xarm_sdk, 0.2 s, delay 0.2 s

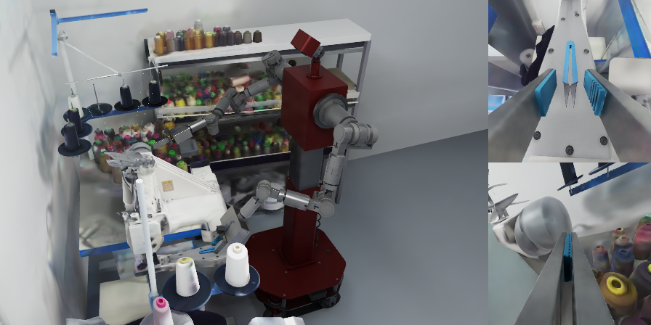R 675 -234 349, 96 17 -22, 8 -94 -34, 0. L 564 331 180, 64 -5 -76, -8 -100 0, 34. Camera 891 1528 1433, -29 -77 -56, -94 35 0
right.set_servo_cartesian([674.6, -234.3, 348.5, -122.5, -66.1, -49.9])
right.set_gripper_position(0)
left.set_servo_cartesian([564.4, 331.2, 180.1, -179.6, -40.2, -5.1])
left.set_gripper_position(390)

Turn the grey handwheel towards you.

right.set_servo_cartesian([745.9, -241.1, 375.1, -122.7, -66.3, -49.6])
left.set_servo_cartesian([526.6, 322.1, 238.0, -179.6, -40.0, -4.9])
left.set_gripper_position(721)
